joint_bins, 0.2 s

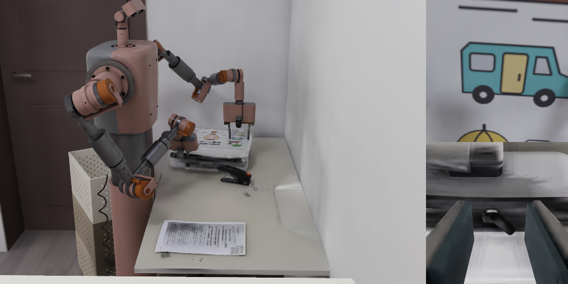R joints 114 -108 -141 -90 29 81 154, 186 204 93, 3 67 -74, -100 5 1, 26. L joints -126 -52 143 -120 -52 106 28, 416 370 125, 1 0 -100, -100 1 -1, 78. Camera 518 -1776 879, -10 93 -34, 99 10 0

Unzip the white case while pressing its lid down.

128 128 128 127 128 129 128 81 128 128 128 128 128 128 128 255
